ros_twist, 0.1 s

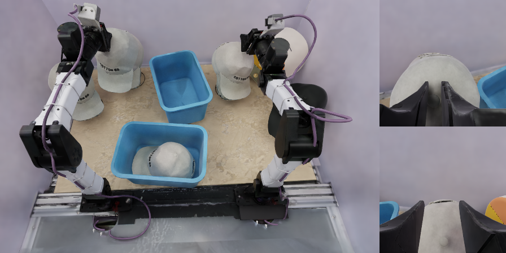R 537 -275 357, 97 21 15, 23 -97 -13, 46. L 533 262 386, 97 -22 -6, -23 -97 -9, 16. Camera -171 -28 893, 50 -1 -87, -4 -100 -1

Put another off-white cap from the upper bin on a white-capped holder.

right_twist: {linear: {x: 0.000, y: 0.000, z: 0.000}, angular: {x: 0.00, y: 0.00, z: 0.00}}
right_gripper: {position: 0.046}
left_twist: {linear: {x: 0.081, y: 0.000, z: -0.105}, angular: {x: -0.04, y: 0.01, z: 0.09}}
left_gripper: {position: 0.000}
